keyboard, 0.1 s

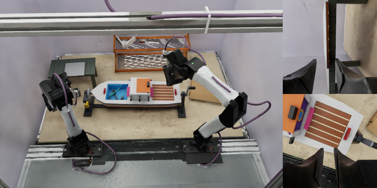R 142 915 875, -25 76 59, 93 2 37, 22. L -434 1022 1024, 44 9 89, 1 99 -10, 36. Camera 1172, 0 75 66, 100 0 0

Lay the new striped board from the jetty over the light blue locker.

R> x1
